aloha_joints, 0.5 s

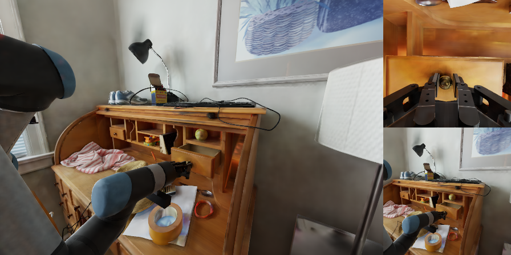R joints -247 -43 107 -216 -26 154, 572 -435 190, 98 0 -21, 0 100 0, 21. Camera 196 -695 436, 83 52 -19, 53 -85 1
[-4.310, -0.746, 1.869, -3.775, -0.452, 2.693, 0.25]

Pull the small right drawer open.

[-4.323, -0.757, 1.891, -3.767, -0.441, 2.675, 0.43]
